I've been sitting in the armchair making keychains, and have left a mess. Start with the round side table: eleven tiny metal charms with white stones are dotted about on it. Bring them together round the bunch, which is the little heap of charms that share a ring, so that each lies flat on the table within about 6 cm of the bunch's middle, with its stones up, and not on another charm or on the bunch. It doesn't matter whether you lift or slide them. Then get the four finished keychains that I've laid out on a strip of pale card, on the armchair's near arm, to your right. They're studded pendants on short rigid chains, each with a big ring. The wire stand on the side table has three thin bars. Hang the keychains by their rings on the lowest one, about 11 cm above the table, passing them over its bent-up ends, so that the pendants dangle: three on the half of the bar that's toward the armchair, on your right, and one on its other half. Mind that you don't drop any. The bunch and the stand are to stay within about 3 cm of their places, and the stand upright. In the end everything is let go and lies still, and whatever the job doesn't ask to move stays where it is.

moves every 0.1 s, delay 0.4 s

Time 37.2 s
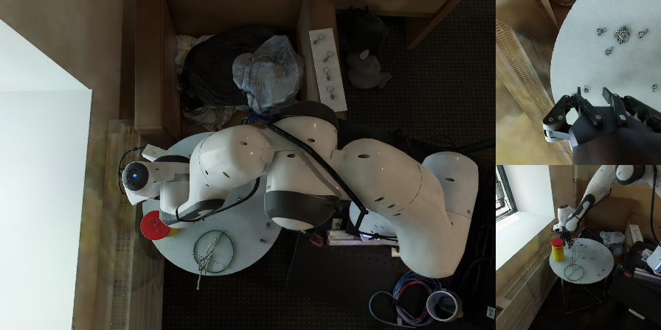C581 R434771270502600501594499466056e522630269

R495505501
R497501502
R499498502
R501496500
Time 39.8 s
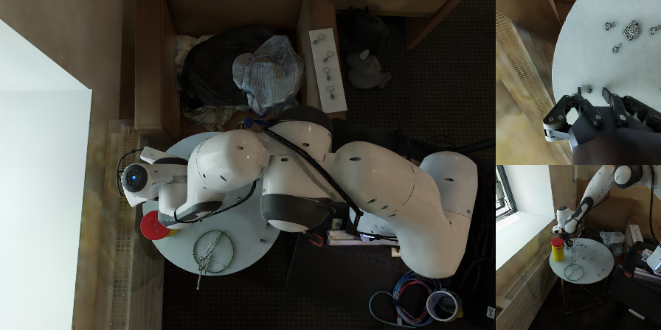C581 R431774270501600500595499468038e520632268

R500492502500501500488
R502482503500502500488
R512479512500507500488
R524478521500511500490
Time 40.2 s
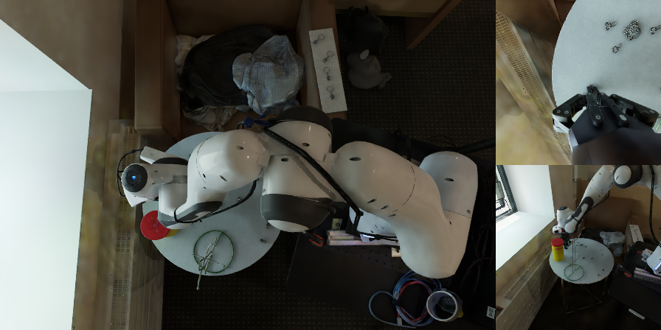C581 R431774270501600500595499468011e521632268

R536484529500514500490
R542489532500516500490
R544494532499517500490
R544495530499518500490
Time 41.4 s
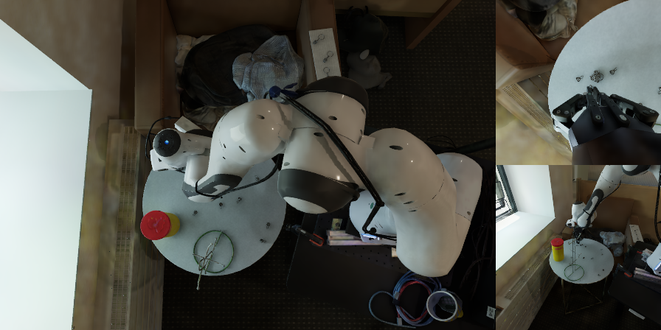C581 R454769293500600501580500440011e530619276

R517496509500509500490
R513501506500508501490
R509504503500508501490
R507507501499508501490
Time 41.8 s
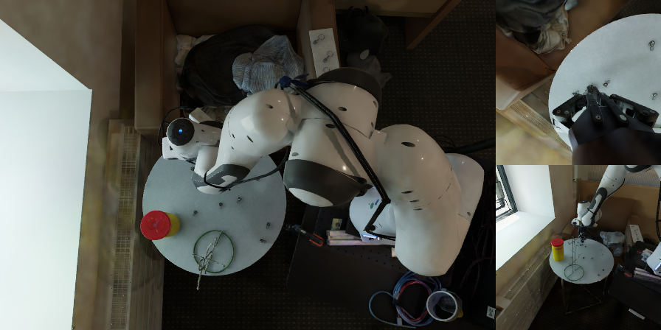C581 R461769299501600500574500433011e532616278

R505508501499507500490
R503508500499506500490
R501510500499505500490
R499512499499505501490
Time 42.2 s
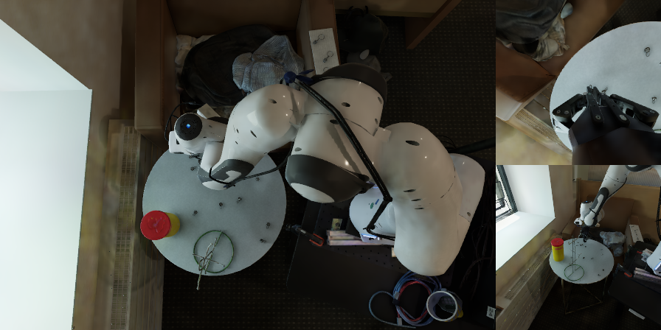C581 R464770301501600501571500429011e533615279

R498512498499504501490
R498512498500504501490
R497512498500503501490
R497510499500503501490
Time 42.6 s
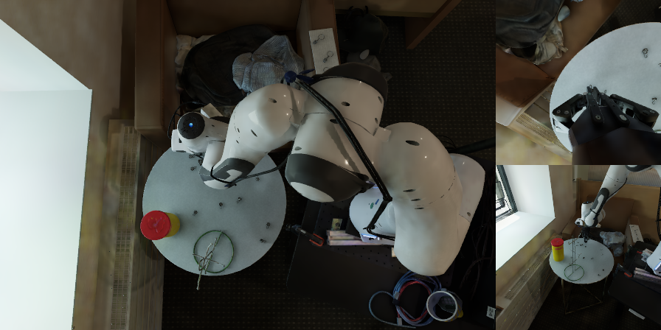C581 R466771302501600501569499427011e533616280

R497508499
R497507498
R496506498
R496506498
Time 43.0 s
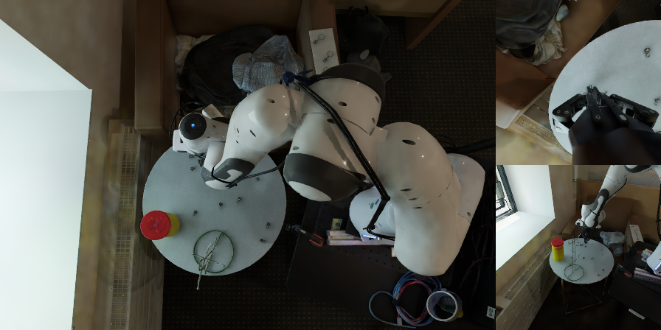C581 R466772302501600500568500427011e532617280

R497506498
R496505498
R496503499
R496501500
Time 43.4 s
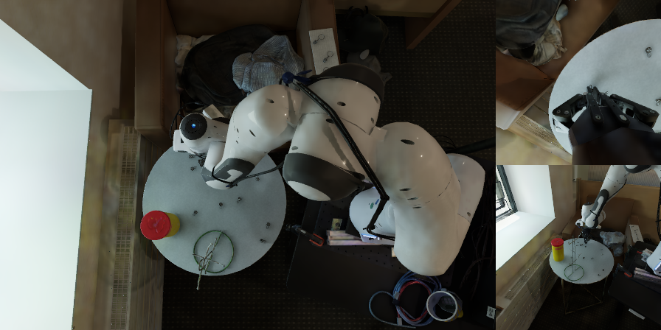C581 R466773302500600501567500426011e532617280

R496500500
R497499500
R499500500
hold
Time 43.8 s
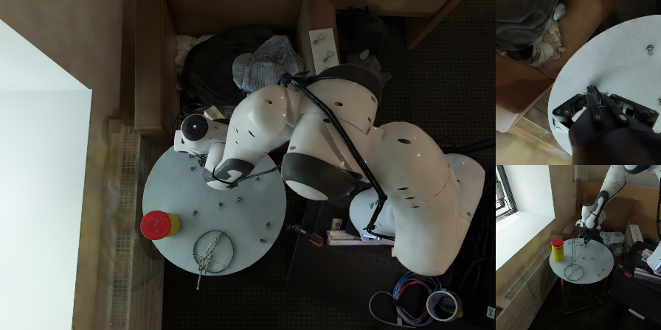C581 R466774301500600500566500425011e532618280

R502500501
R502500501
R502500501
R502500501
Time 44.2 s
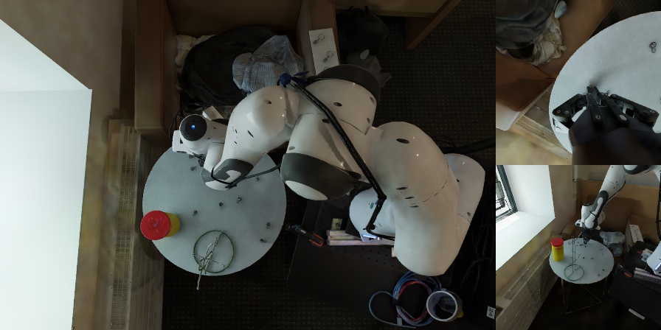C581 R465774301500600500566501425011e531618280

R502500501
hold
hold
hold
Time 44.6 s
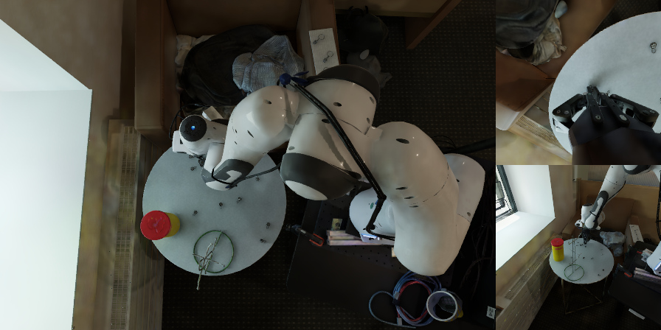C581 R465774301500600501566500425011e531618280

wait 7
R500499500500500500514
R500499500500500500513
R502489499500499500513
R504479499500497500500
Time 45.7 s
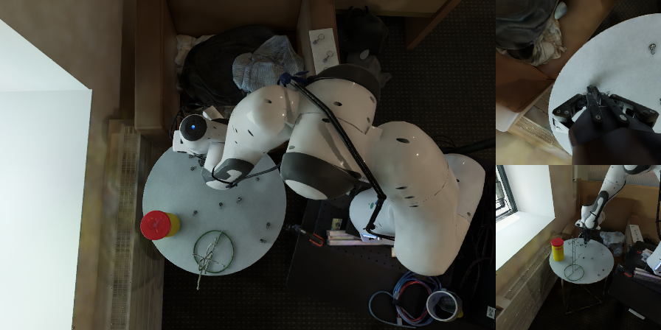C581 R465774301500600500566500425011e532618280

R518476497500493499500
R532474494499489499500
R547479490499486500527
R557484487499484500527
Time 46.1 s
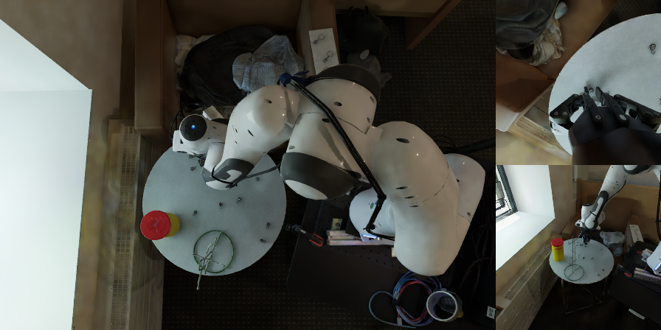C581 R465774301500600501567500425025e532617281

R560487486499483501530
R559488484499483501517
R558488485499483501500
R557488486499483502500
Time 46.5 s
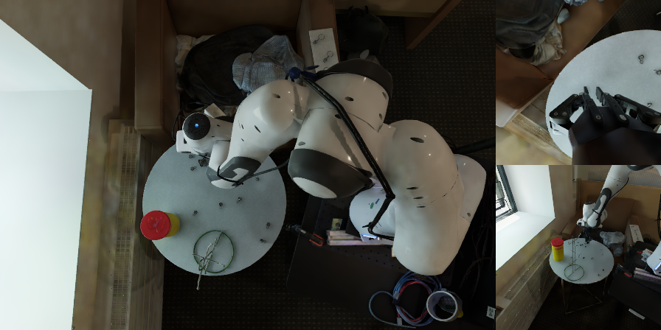C581 R473770302502600501574500432039e535613281

R554488489499484502500
R550489491500485502500
R543489493500487502500
R532495495501489502500
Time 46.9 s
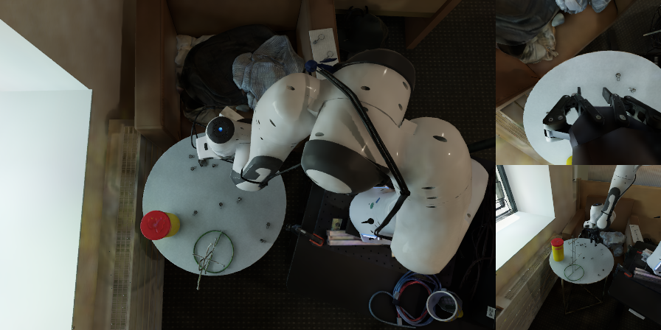C581 R488771298502600500583498444056e540608282

R523499496501490502500
R516502498501492501500
R512503498501493501500
R508503497501494501500
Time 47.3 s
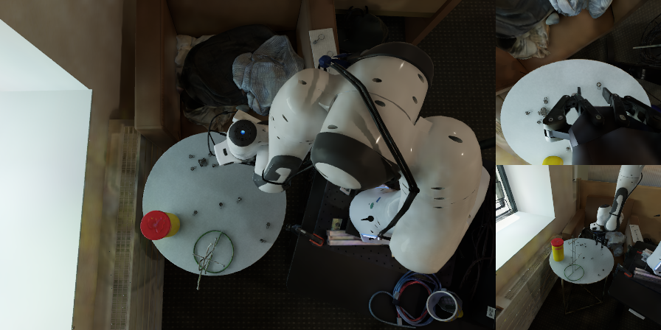C581 R500771296502600499589498454056e543606283

R506505497501495502500
R505507497500496502500
R505508498500497501500
R505509499500497501500
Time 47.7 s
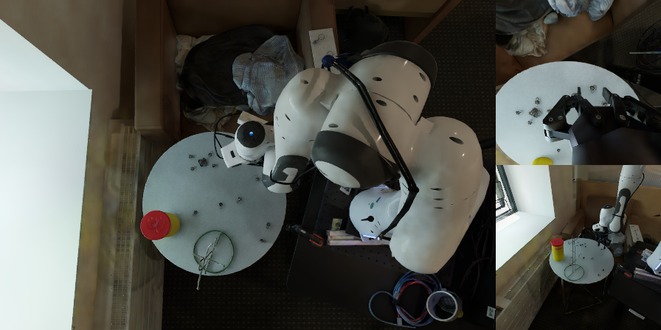C581 R503772296502600500591498459056e543606283

R503509500501497501500
R502507502501497502500
R500505502501497502500
R500503502501497502500
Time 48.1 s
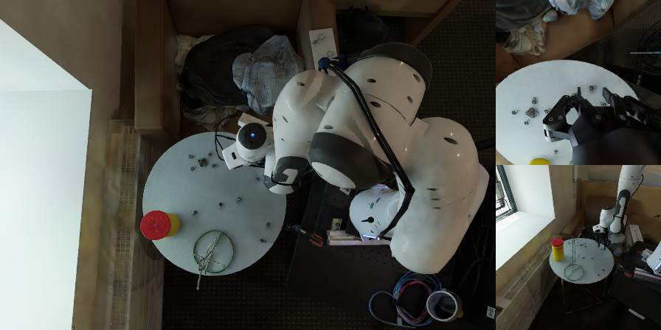C581 R504774295502600499591498459056e542607283

R499502502501497501500
R499501503501497501500
R500501503501497501500
R500501502
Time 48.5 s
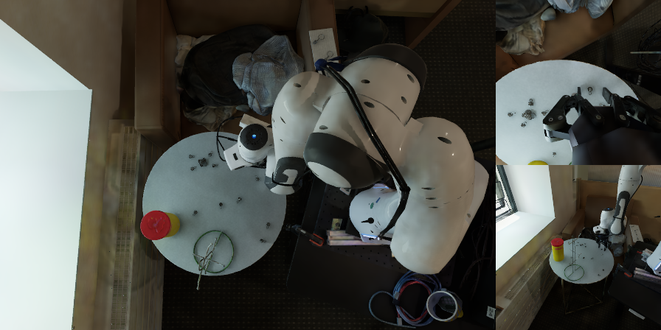C581 R504775294501600499591498459056e541608283

hold
hold
hold
hold
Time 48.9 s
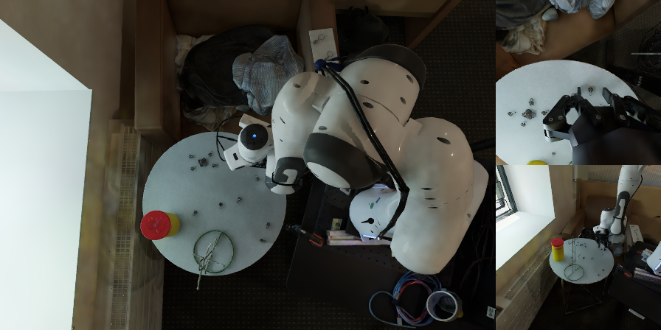C581 R504775295501600500592499461056e541608283

hold
hold
R500499500500501500496
R500500500
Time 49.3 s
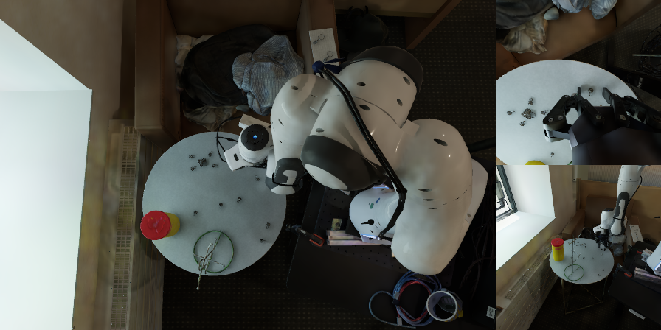C581 R504776295501600500593500462056e540609283

R500500500500501500489
R500499500500501500493
R500500499500500500487
R500500499500500500493
R501500499500500500487
R501499499500500500493
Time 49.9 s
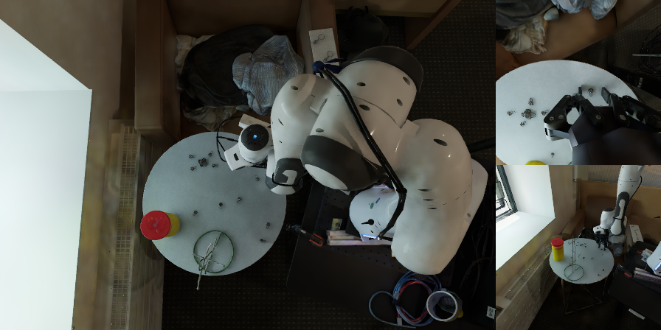C581 R504776295500600500592500462045e540609283

R501500499500500500487
R501500500500500500493
R501500500500500500487
R502500500500500500494
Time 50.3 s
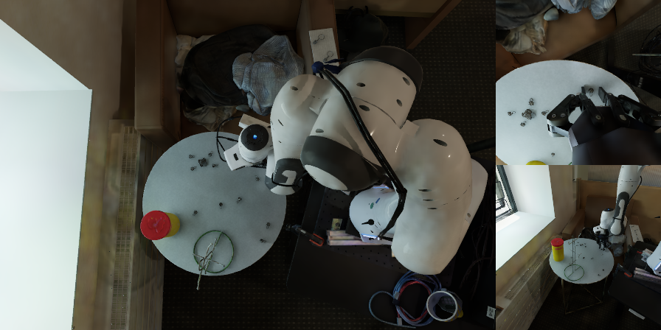C581 R504776295500600500592500462032e540609283

R502500500500500500487
R502500499500500500494
R502500499500500499481
R502500499500500499488
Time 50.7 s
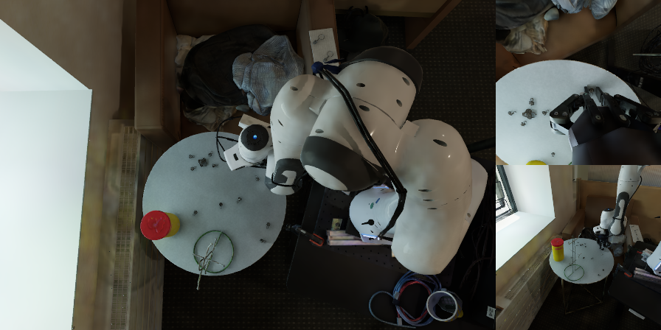C581 R504775295500600500592500462018e540609283

R500490499500498499488
R499481500500496499488
R487476503500490499490
R474473506500485499490
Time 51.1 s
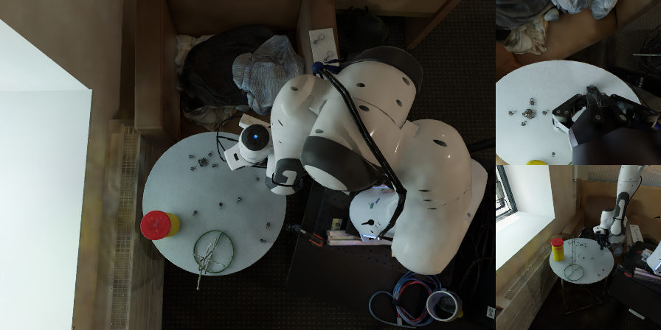C581 R504775295500600500592500462012e540609282

R462475510500481500490
R454481516500479500490
R451488519500478500490
R450493520500478500490
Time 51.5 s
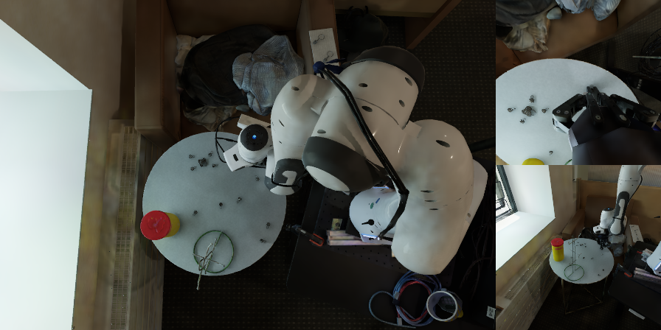C581 R502773295501600500595499469012e541607282

R449497520500478500490
R449502520500478500490
R448505520500478500490
R447506520500478501490
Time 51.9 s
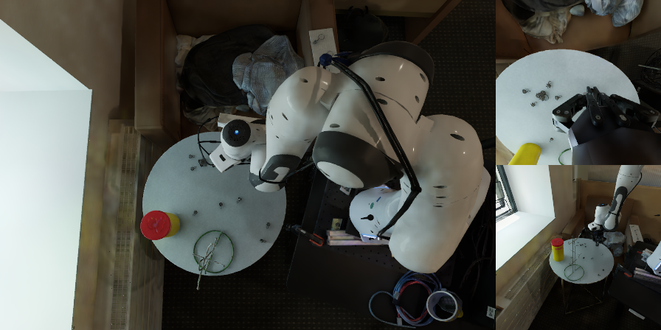C581 R490768297501600500599499490012e543606284

R460505518500484501490
R463505518500485501490
R466504518501486500490
R467502518501487500490
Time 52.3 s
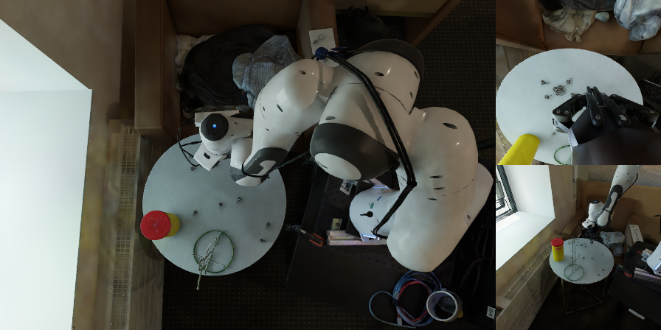C581 R477767300501600500599499512012e542610287

R472501516501490500490
R477504515501491500490
R481507514501492500490
R484509514501492501490
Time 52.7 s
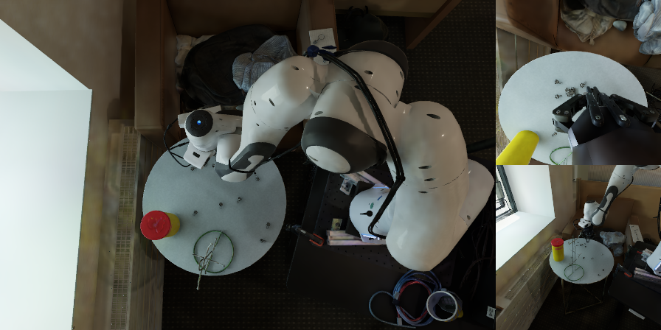C581 R468769302501600499597500526012e540615290

R484509514501493501490
R486507513501494501490
R488506513501496500490
R490506512
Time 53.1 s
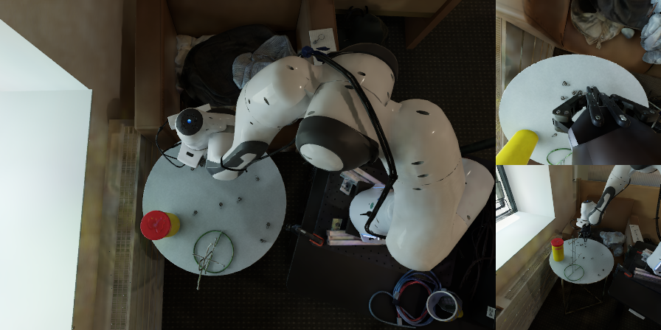C581 R464770303501600499594500534012e538618291

R492505512
R492504512
R493504511
R493502512
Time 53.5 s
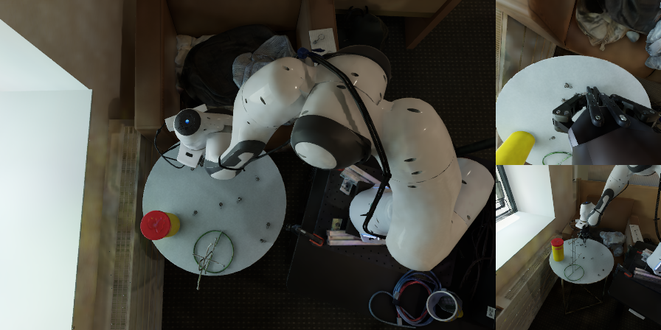C581 R462773303501600499593500538012e537621292

R493501512
R493500511
R493500511
R493500511
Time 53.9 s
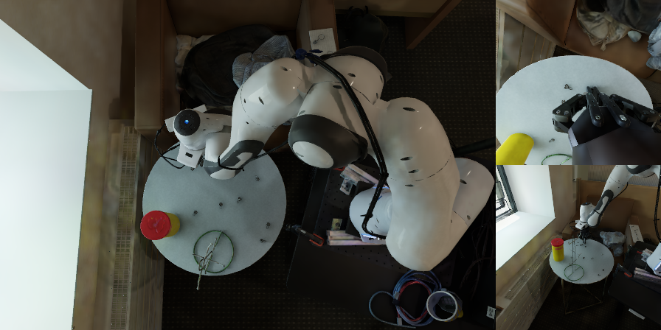C581 R462774303501600499592500538012e536622292

R494501510
R496500507
R498500503
hold
R500499497
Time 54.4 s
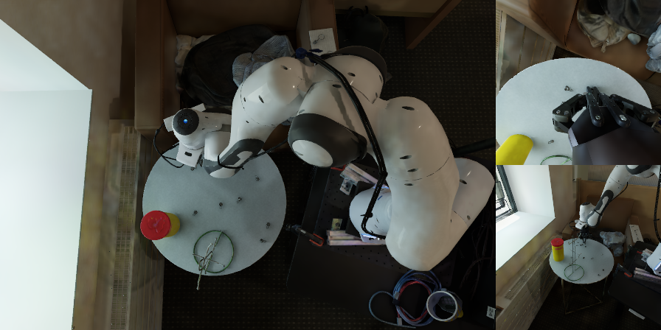C581 R461774305501600500592499540012e537623293

R501499497
R501499498
R502499500
R502499500
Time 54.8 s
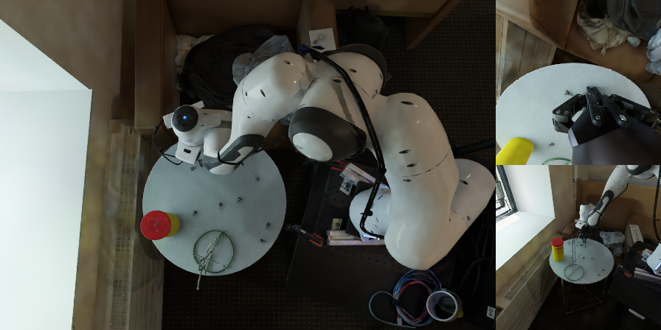C581 R460775307500600500592500539012e537624295

R502499500
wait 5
R502499500
R502499500
R502499501
R501498501
R501498500
R500498500
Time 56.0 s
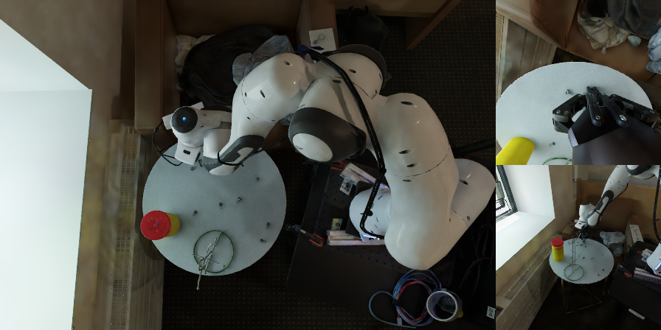C581 R460775306501600500592499539012e537624295

R500498500
R500497500500501501514
R500497500500501501513
R501488498500501501513
R501480497500502501500
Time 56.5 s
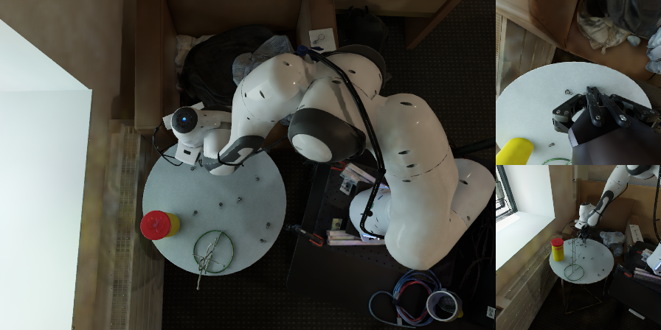C581 R460775306501600500592499539012e537624295

R504478484500505501500
R508479471499509500500
R511486458499511500523
R513492451498512500523
